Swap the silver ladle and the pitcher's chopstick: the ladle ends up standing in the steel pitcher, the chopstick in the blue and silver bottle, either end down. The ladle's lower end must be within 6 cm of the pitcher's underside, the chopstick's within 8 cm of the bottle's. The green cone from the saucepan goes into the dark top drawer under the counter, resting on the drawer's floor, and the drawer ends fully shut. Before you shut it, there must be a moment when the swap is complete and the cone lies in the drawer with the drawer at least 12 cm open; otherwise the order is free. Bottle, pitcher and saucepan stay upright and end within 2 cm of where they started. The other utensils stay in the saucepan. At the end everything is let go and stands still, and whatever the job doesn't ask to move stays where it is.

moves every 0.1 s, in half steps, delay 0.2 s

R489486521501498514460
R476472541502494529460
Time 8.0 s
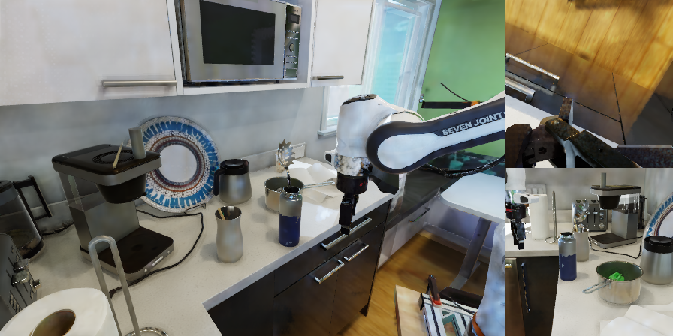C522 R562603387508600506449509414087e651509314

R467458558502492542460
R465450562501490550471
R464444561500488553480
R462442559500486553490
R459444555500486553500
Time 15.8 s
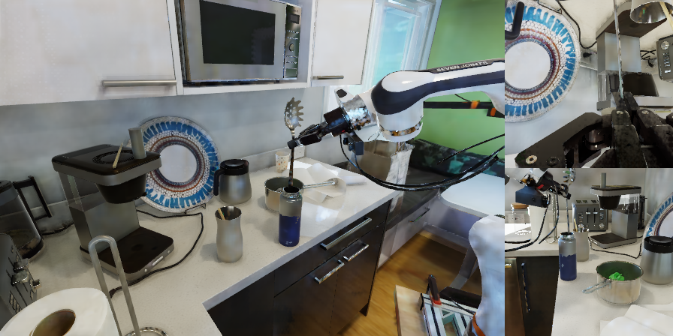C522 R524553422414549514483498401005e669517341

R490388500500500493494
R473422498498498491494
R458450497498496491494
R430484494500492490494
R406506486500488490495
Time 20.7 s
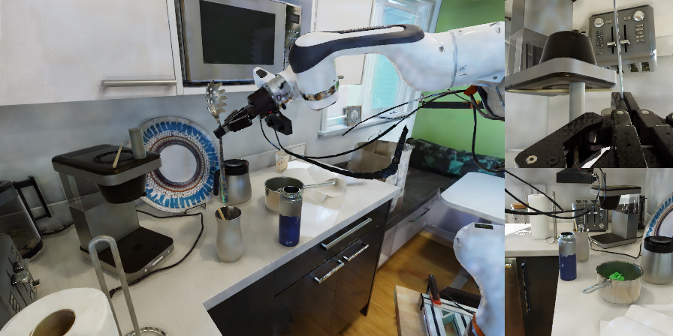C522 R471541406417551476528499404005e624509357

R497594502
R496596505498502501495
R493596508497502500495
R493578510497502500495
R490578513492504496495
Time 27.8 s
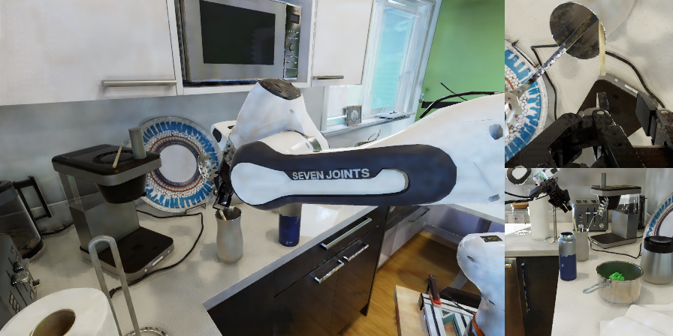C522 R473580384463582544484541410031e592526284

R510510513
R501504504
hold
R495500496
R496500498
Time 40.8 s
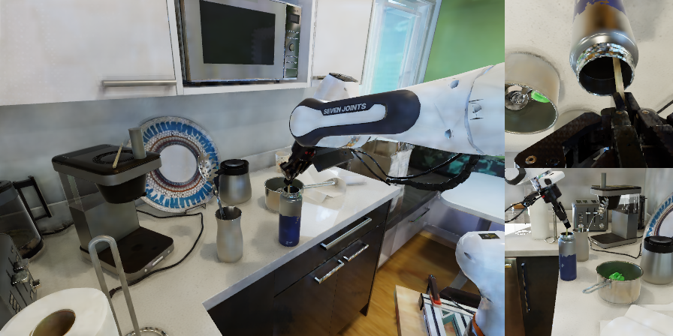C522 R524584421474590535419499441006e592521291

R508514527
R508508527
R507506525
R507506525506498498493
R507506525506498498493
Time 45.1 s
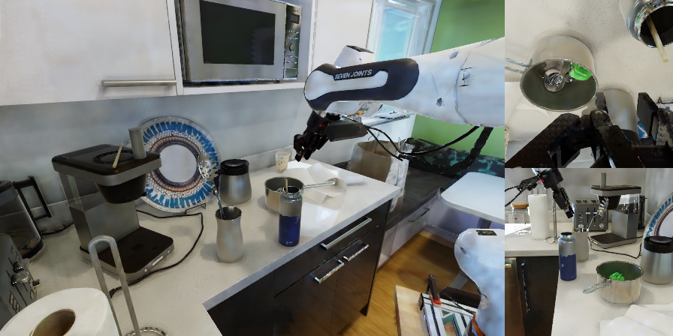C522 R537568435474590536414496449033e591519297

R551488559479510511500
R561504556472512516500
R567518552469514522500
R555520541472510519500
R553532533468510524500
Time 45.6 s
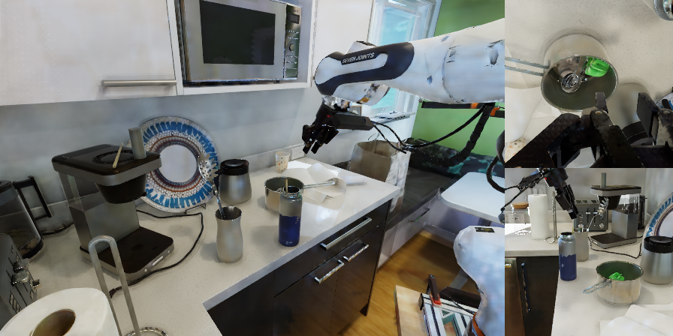C522 R548566446470591529410484458033e593513310

R551542527466512528500
R539534518471508525500
R542542515471510528500
R546552510468512530500
R538544506474510525500
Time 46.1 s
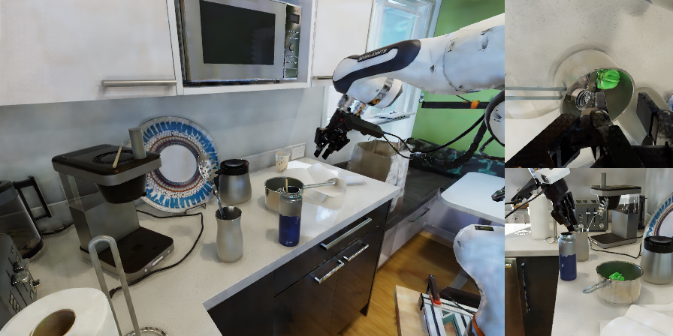C522 R558573451460590516411466471033e600508322

R545552509471510528500
R549558508469510529500
R540548507474508525500
R547554509471510528500
R550558509469510532500
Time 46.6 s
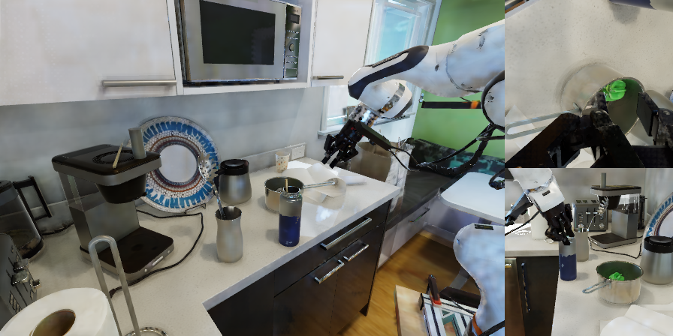C522 R567582453447585504416449485033e608506332

R540548507475508527500
R546554507472510529500
R549558508469512532500
R539546505475510527500
R545552509472510529500
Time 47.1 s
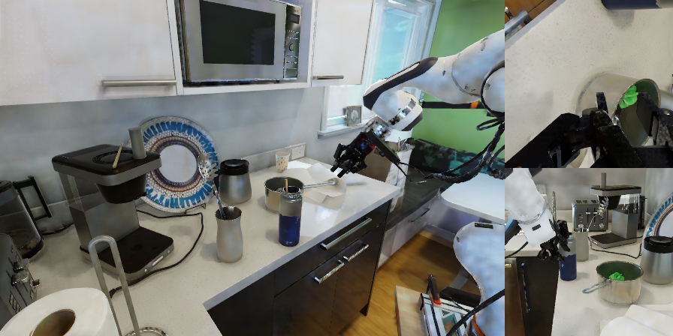C522 R576592454435576496424435501033e618506342

R549556511469512532500
R539544508472510526500
R544550511472510529500
R549552515470512530500
R547546515474510528500
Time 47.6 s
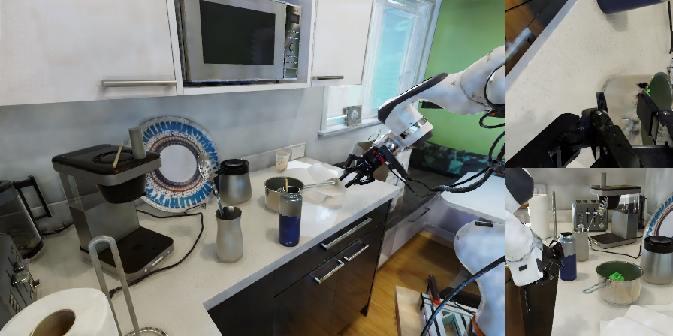C522 R585602455424564490435426518033e631508353

R553552517475512527500
R557558519478512524500
R562564518478514524500
R549550515483510518500
R551556517488512514500
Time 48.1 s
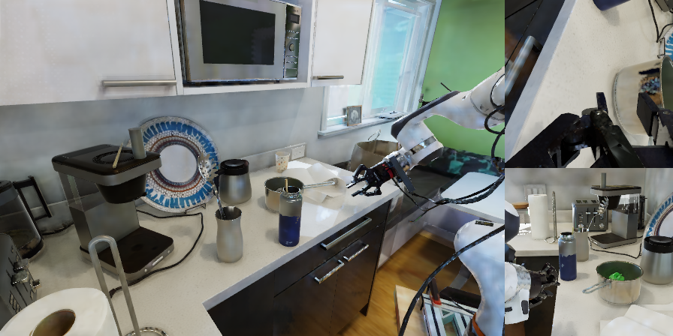C522 R594612457414550490450421535033e645514362

R553562517490512510500
R560570519493516508500
R552562515495512506500
R555566516502514503500
R556572517507516500500
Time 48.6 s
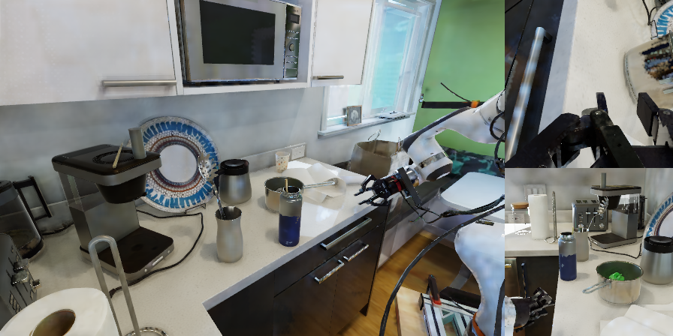C522 R603622459409542497461420546033e656520367

R562580518510518497500
R551566511509514498500
R549570508512516496500
R550574509515520493500
R556580510517522492500
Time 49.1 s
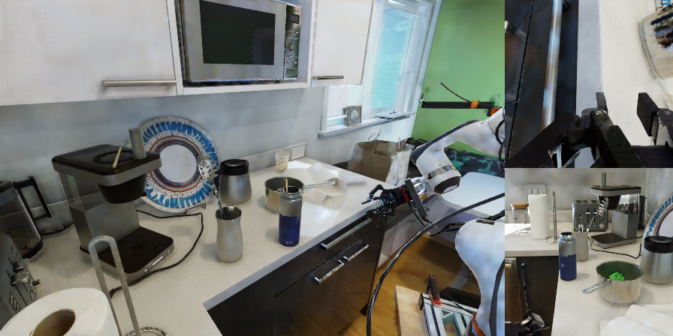C522 R613634462410542507466419548033e663526369

R545564506515518493500
R545568506515518493500
R545572509517520492500
R535560506512514493500
R515558506511512494500
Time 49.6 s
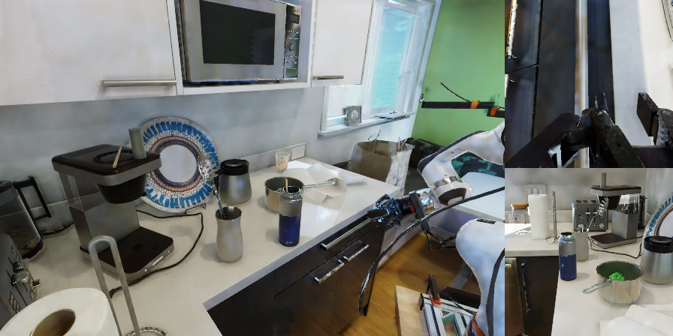C522 R622646465414545522469417546033e669529369

R499556511509510495500
R493544510509506495500
R479538511508502497500
R471530512506500498500
R470526513
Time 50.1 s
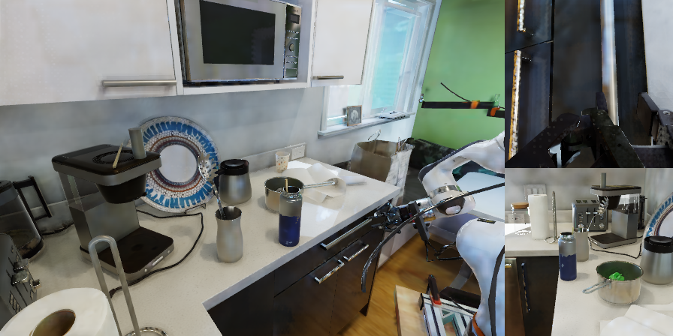C522 R625654467417546531470416545033e673533370

R473524514
R478522514
R481520515
R484520515
R485520517
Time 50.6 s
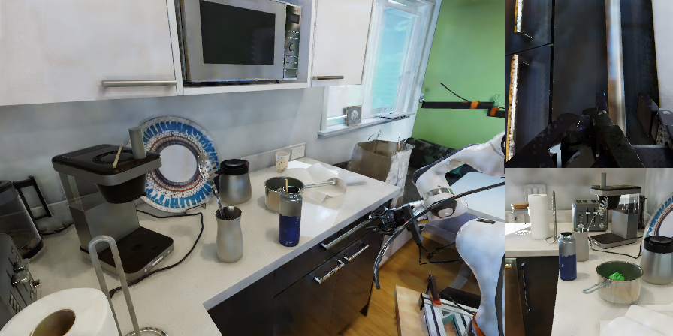C522 R620657468417546531470416545033e673536372

R485520517
R489516516
R494514515
R497510512
R500510513506502498500
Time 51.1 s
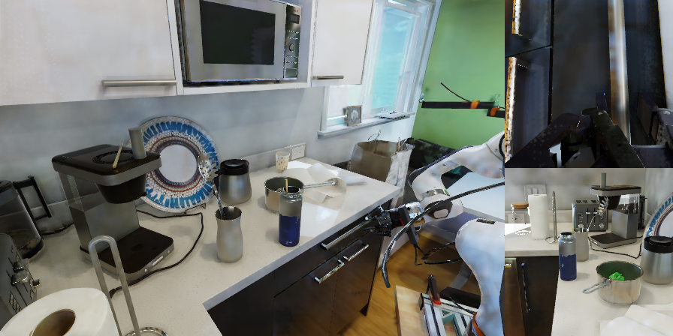C522 R617659469417546530470416545033e674537374

R500510510506502498500
R500510510
R499508508
R499506506
R501502504
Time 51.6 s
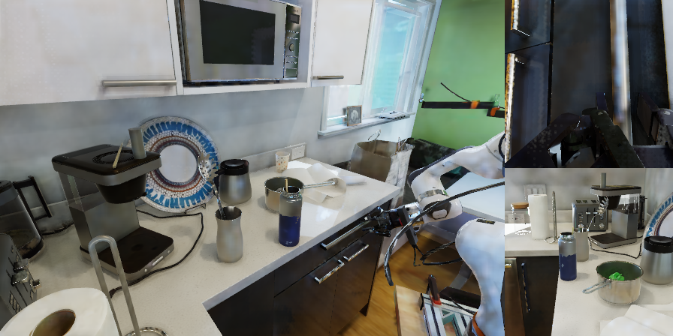C522 R617660469417546532470416544033e674538374

hold
hold
hold
hold
hold
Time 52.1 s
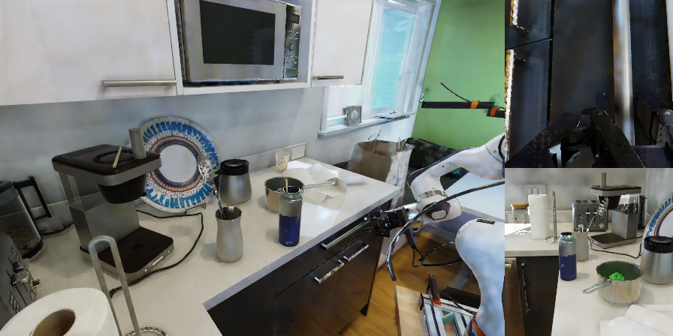C522 R617661470417546533470415543033e674539375

R499500498499500498466
R499500498499500498466
R499500498499500498469
R500500497499500498479
R501502494499498498483
R501502494499498498483
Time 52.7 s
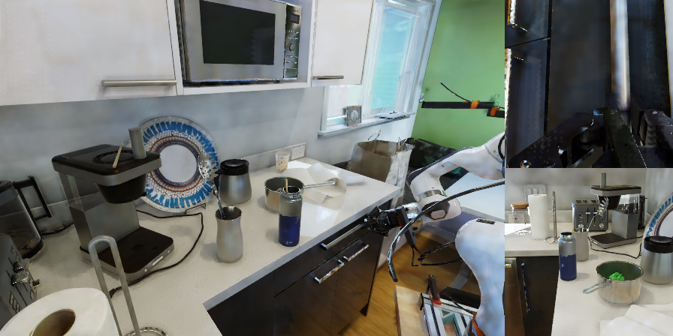C522 R617660471417546533470415543016e674539374

R501502494499498498483
R501502494
R501502494
R501502494
R501502494
R520502470
R537502446
R537502446
R551502425
R562502410
R553502421
R560502414
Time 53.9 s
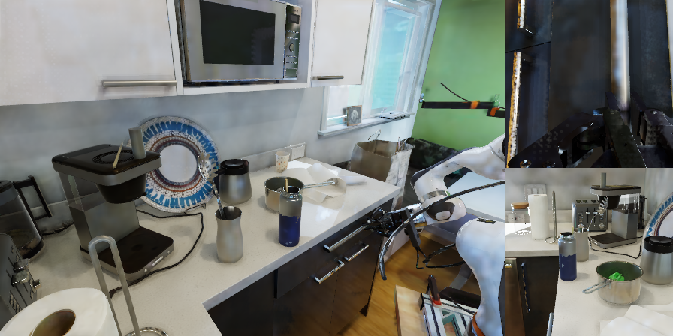C522 R619660468417546533469415543016e675538373

R562502410
R549502427
R555502420
R560502414
R548502428
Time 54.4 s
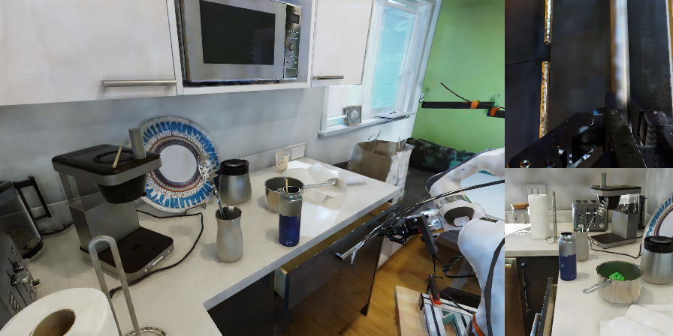C522 R628660456417546532469415543016e678534365

R551502425
R549502427
R549502429
R539502442
R535502448
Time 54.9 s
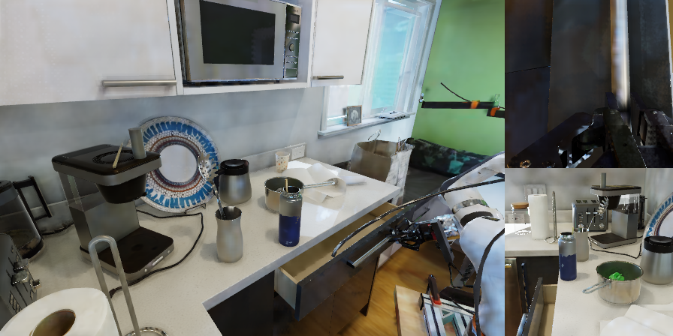C522 R634660446417546532469415543016e679532359

R532502453
R529502455
R529502455
R527502456
R527500459
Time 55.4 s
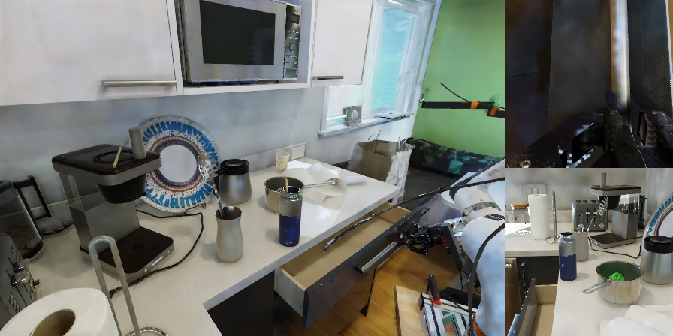C522 R639660441417546532469415543016e679530356

R527500459
R525500460
R523500465
R520500470
R515500473
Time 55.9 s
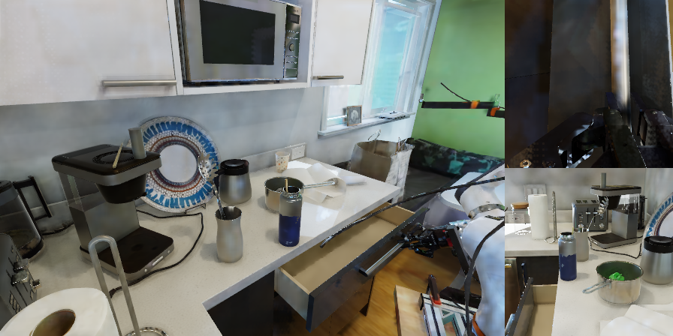C522 R641660437417546532469415543016e679529354

R515500476
R513500477
R511500479
R509500483
R504500489
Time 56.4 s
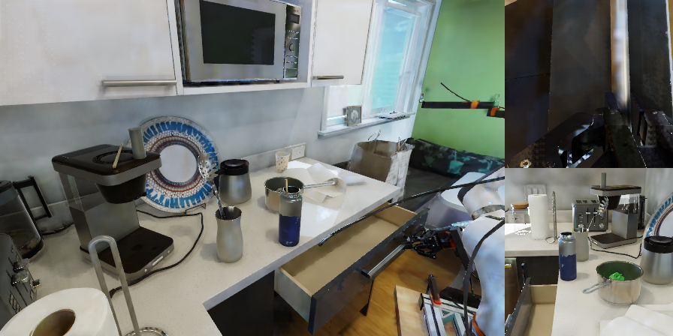C522 R642660435417546532469415543016e680529353

R499500498
R495500504
R494500505
R494500505
R494500505
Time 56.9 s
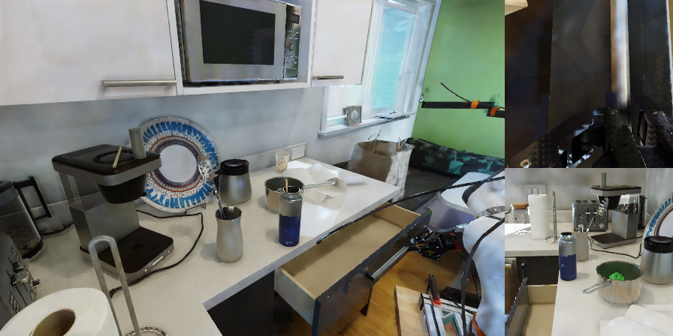C522 R644660433418547532469415543016e679528351

R494500505
R494500505
R494500505
R494500505
R494500505500500500517
R494500505500500500517
R494500505500500500517
R496500505498502501510
R504500505
R505498506
